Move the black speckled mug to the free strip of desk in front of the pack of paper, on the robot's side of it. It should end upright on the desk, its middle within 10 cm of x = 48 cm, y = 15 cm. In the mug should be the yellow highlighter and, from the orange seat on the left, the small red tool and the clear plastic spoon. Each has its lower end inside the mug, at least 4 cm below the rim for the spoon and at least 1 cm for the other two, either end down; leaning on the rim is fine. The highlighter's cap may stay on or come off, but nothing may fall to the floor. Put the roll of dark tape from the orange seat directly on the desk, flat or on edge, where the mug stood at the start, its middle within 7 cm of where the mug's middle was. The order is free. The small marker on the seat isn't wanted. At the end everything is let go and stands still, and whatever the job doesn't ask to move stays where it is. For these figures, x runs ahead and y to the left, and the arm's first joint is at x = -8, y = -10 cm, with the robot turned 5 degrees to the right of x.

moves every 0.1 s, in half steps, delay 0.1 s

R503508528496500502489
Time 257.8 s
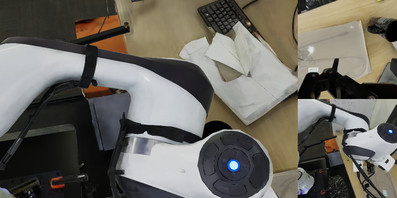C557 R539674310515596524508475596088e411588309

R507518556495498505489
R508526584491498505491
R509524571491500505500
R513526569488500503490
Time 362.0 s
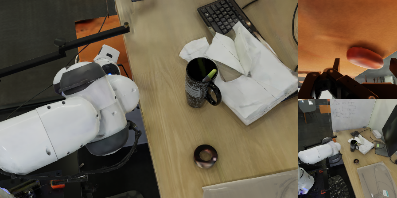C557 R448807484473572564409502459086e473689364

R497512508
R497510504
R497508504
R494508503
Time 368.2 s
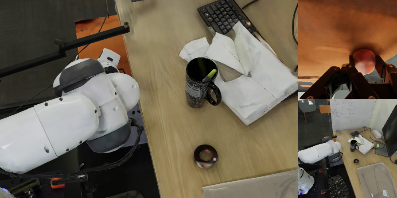C557 R450808476474575561408500461041e475684363

R472456419482500516490
R468456417478500517490
R463456414474500519490
R461456410472500522490
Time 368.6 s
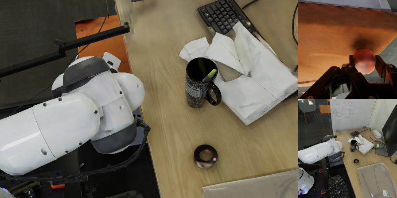C557 R447805468470577556407490464041e478678360

R458452404468500522490
R455448399467502524490
R457434395463502523490
R460420390460500521490
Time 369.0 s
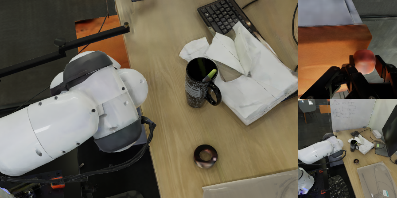C557 R444802457464581546408476470041e480668357

R473398395459496513490
R485382397459492507490
R502368403459488497490
R513362408461486491490
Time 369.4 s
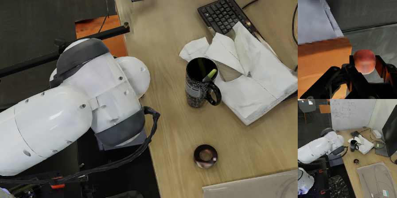C557 R443794447460586533409467476041e480655354

R524360414464484482490
R530362418467482478490
R541360422468478474490
R547360424470476469490
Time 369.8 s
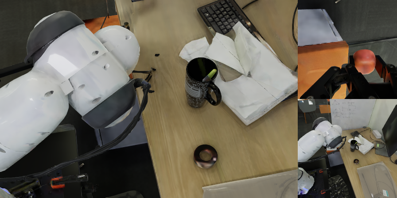C557 R451774439468593515407472476041e472631351

R558358428469474466490e391352463
R562358430471474465490e386364462
R568358431471474465490
R570358435473474465490
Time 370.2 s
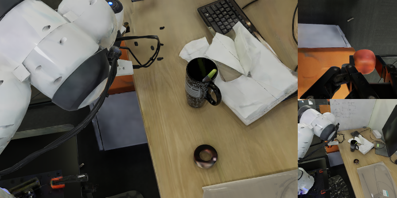C557 R462755434483599501406484471041e460614347

R577362436476474469490
R583364439478476470490
R590368442479480476490
R596372444481482480490
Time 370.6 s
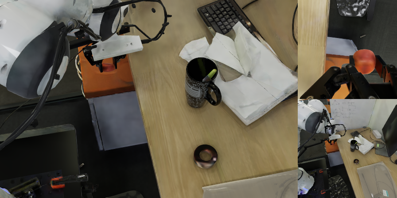C557 R475736429500600491407497464041e447602342

R602378447484486486490
R604382449487490490490
R609390452489494495490
R611396454492496499490
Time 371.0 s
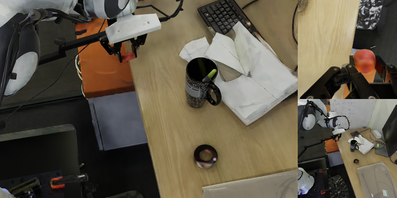C557 R492718425510599487407504463041e441597338

R615404455494498503490
R620408457497498504490
R622416457495498505490
R624420456493496505490
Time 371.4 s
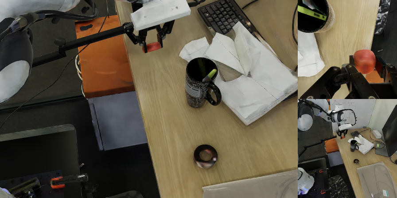C557 R511702421512598487406507466041e441597335

R612438460488492503490
R602458463486488500490
R593476466484484498490
R584496463479478495490
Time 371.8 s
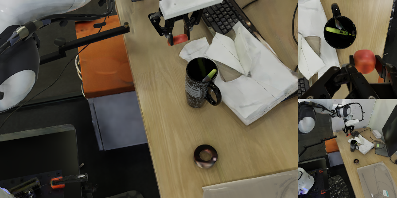C557 R524692417514598485406508466041e443598335

R576508462475476491490
R566514464473476491490
R547516470477480495490
R539514473479480495490
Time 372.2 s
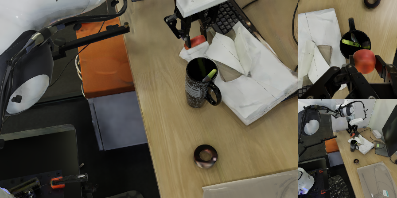C557 R535690413522595478410511457041e447600335

R537514471479482495490
R536512469479482495490
R533514472481484496490
R531514472481484496490
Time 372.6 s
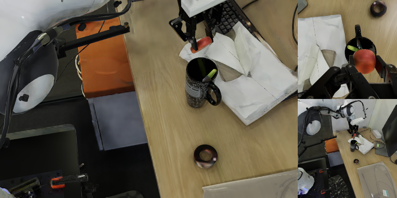C557 R538691412527593475413513452041e448601336

R531514472481484496490
R531514472481484496490
R527514474484486498490
R522514479486490500490
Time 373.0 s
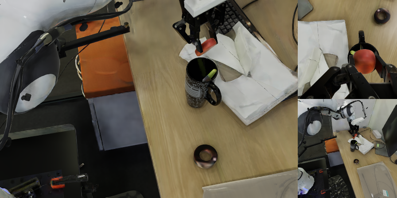C557 R541691411531591472416513448041e449601337

R516514480488492501490
R514514482490492503490
R514514482490492503490
R514514482490492503490
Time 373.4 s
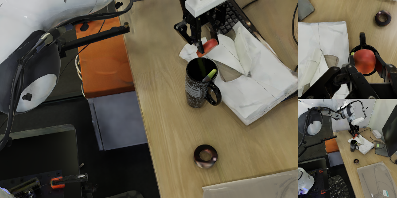C557 R541691410532590471416513447041e449601337

R512512484490494503490
R509508489494496503490
R505504495
hold
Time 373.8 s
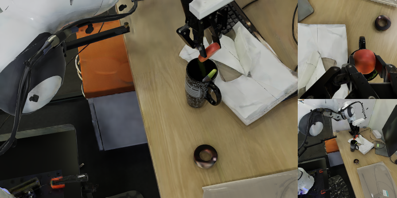C557 R543693408532590469418510444041e450602337

hold
R496496500
R496498500
R496498500
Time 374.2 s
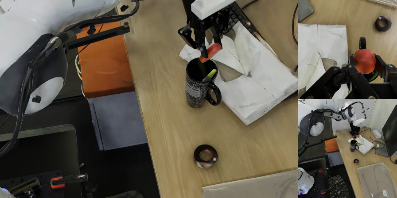C557 R543692408532590469418510444041e451602337

hold
hold
hold
hold
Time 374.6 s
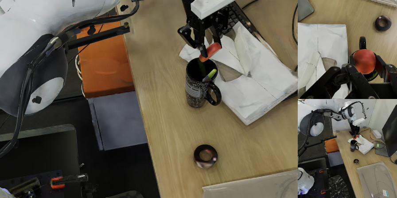C557 R543692408532590469418510444041e451603337

hold
R496530499
R494560501
R494566501
R493582507
R495582511
R496578513
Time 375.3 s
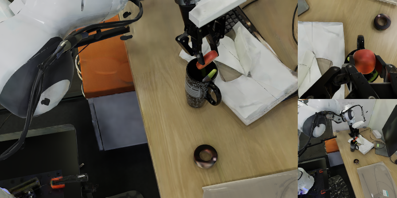C557 R542702408530589467418507444041e454604338

R497558510503502496490
R497550510503502496490
R497542510503502496490
R498540512503500496490
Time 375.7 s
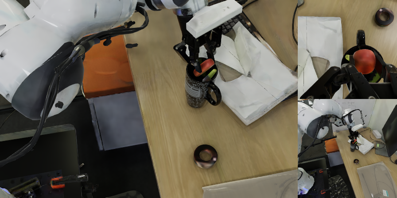C557 R541709408530590467418507444041e456606338

R497538510503500496490
R499534510503500496490
R499532508503502496490
R501532508503502496490
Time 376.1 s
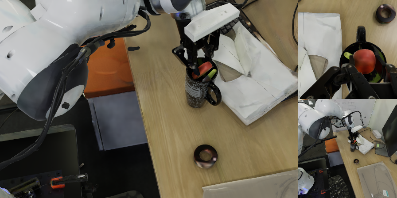C557 R540713409530590467418507444041e458607339

R501532508503502496490
R501528508503502494490
R501522508503500494490
R501518508503500496490
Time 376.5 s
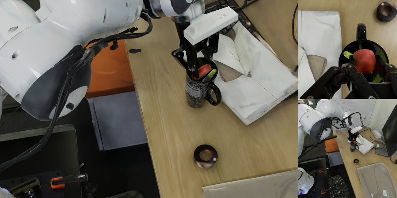C557 R540715409530590467418507444041e458608339

R501514506503500496490
R501512506503502496490
R501510506503502496490
R501510506503502496490
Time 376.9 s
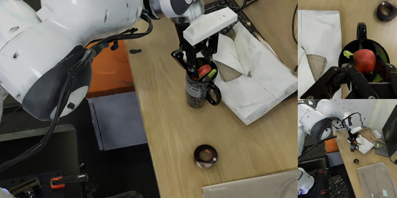C557 R540716409530590467418507444041e458608340

R500510504503500496514
R500506502502500498505
R500500498502500498505
R500496498
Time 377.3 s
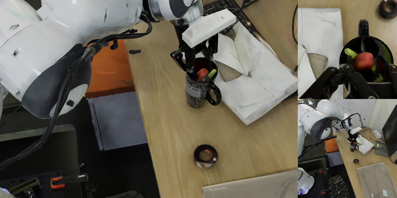C557 R541718410531590469418509444045e458609340

R500494496
R498494496
R498494496
R498494496
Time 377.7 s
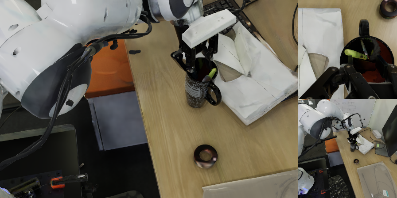C557 R541718410532590469418510444045e458608340

R500496496
R500498498
hold
hold
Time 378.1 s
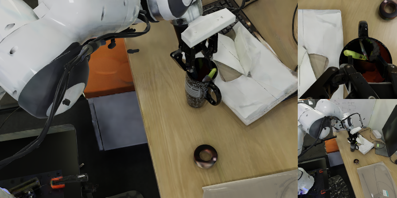C557 R540717410532589469418510444045e457608340

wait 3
R495456507
R487412512
R482368516
R474342519
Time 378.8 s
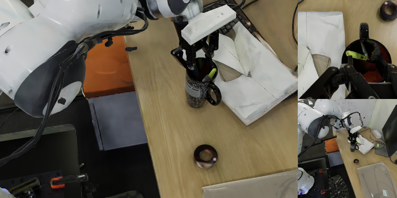C557 R541712410534589469418512444045e455606340

R475378513497500506500
R479426507497500508500
R484474502497500510500
R486502502498500512500
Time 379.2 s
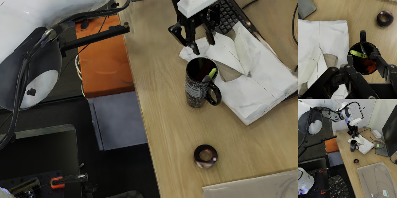C557 R539693412537588469418515445045e449601338

R488508503498500512500
R488508503498500512500
R493506507499500510500
R497502510501500508500
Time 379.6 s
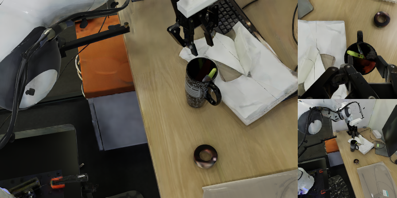C557 R538694411534589468418511445045e449602338

R501500510
R503500506
hold
hold
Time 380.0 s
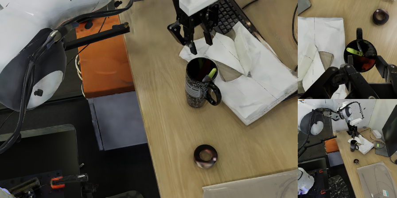C557 R538694413531590469417510445045e450602339

hold
hold
hold
hold
